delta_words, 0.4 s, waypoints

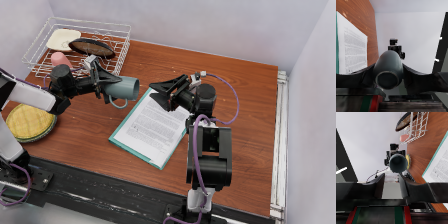R -45 718 596, -77 0 64, -1 100 -1, 43. L -168 748 638, 96 0 28, 1 -100 -2, 73. Camera 945, 0 82 58, 100 0 0

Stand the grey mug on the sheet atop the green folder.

R right 0 tipaway 0 open 1 L right 4 down 17 near 4 tipnear 2 cw 1 close 41
